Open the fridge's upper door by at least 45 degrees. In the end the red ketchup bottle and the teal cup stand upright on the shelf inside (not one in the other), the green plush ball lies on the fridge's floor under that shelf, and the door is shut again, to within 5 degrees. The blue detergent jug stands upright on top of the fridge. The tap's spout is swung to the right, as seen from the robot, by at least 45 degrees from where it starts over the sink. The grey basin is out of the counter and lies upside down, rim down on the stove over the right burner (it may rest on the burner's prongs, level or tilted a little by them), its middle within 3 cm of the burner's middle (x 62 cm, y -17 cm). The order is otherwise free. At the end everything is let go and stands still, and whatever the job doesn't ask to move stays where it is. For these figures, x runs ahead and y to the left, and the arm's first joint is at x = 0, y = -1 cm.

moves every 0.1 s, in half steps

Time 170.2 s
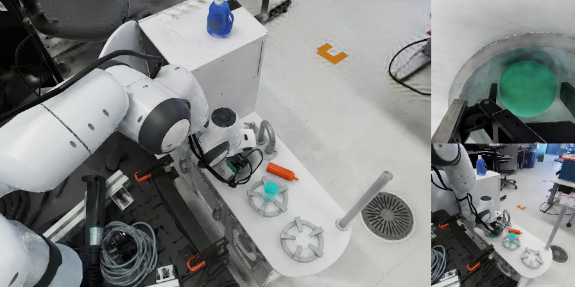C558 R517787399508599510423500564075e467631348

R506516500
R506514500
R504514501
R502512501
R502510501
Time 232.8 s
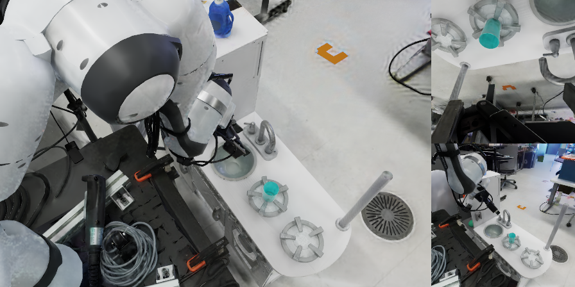C558 R525721380558582499483513598081e470570324

R557592472503536489500
R554598469505538486500
R545590473505534486500
R540596470506534484500
R535594470505534482500
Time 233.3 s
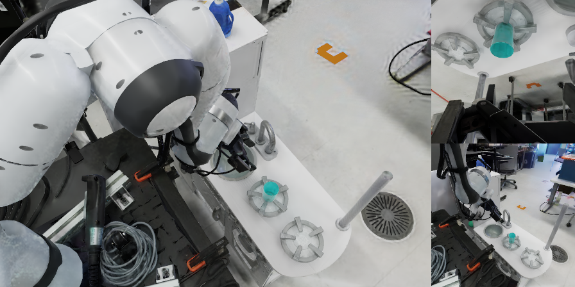C558 R532733374560579489504510599081e476580327

R533590470507530481500
R528572480504522484500
R524564483504516484500
R523556487503514482500
R521552486503512482500
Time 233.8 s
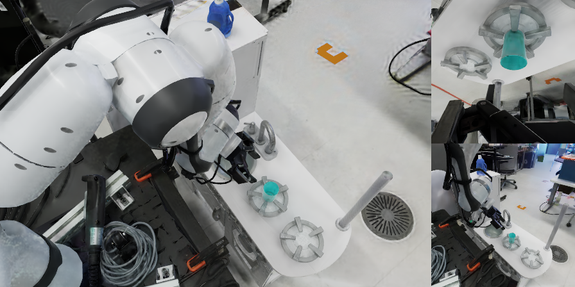C558 R535742370562577483520506598081e479589329

R518548489503510482500
R516546491504508484500
R517542493502506485500
R517540493502504485500e510548508
R517538493502504483500e514548505
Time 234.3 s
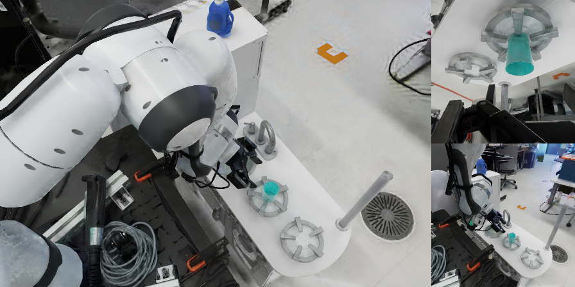C558 R536746367563575481526503597081e480593330

R515538494502504485500
R511536495503502489500
R510530497502502491500
R510526499502500491500
R510522499500500492500
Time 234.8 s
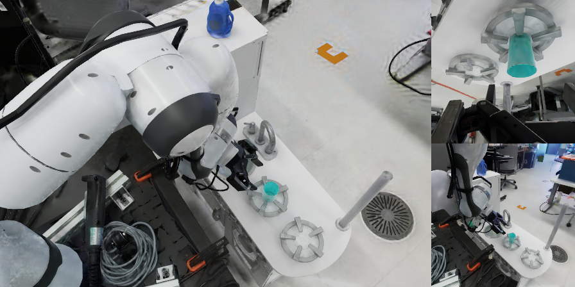C558 R537748367565574480528502596081e481595330

R508522500500500492500
R508522500500500492500
R504522499500498494500
R502518499
R502510501
